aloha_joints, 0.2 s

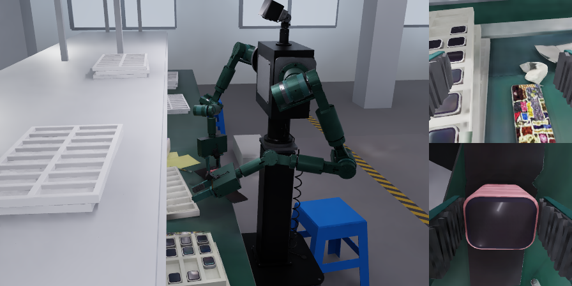R joints -70 75 41 -102 28 100 -47, 237 -175 71, -3 6 -100, 91 42 0, 50. L joints 114 99 -85 -120 29 35 -20, 359 424 232, 89 -4 -45, -6 -100 -3, 70. Camera 435 1775 920, -10 -93 -34, -99 10 0
[1.993, 1.726, -1.486, -2.101, 0.498, 0.611, -0.345, 0.87, -1.225, 1.314, 0.717, -1.787, 0.495, 1.749, -0.816, 0.63]

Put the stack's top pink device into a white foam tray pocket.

[1.914, 1.695, -1.302, -2.095, 0.557, 0.822, -0.341, 0.87, -1.218, 1.315, 0.722, -1.807, 0.503, 1.774, -0.809, 0.53]
